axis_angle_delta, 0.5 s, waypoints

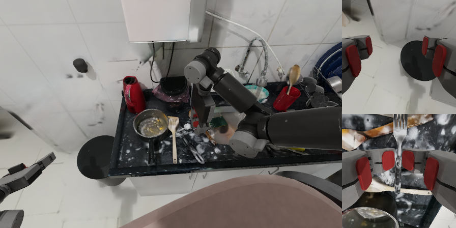R 442 -338 61, -1 -1 -100, -98 21 1, 11. L 614 425 18, 74 3 -68, 3 -100 0, 106. Base. Head -24 52. Camera 71 -30 766, 57 -25 -78, -41 -91 0

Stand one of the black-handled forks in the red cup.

right position: 0.0 -0.5 1.5; gripper: 1.1
left position: 0.0 0.1 0.0; rotation: -0.34 0.83 0.44 0.3
base: 0.0 0.0 -0.1
head: 0.2 -0.1
